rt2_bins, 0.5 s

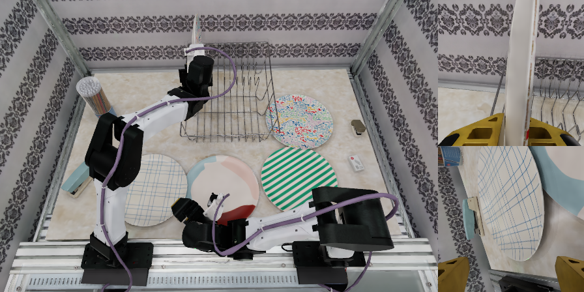R 104 112 88, 56 63 -54, -35 -41 -84, 66. L 558 87 217, 95 14 -29, 14 -99 -4, 6. Camera -111 1 849, 50 1 -87, -1 -100 -1

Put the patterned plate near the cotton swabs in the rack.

0 128 128 128 128 128 128 69 131 121 94 121 138 133 255
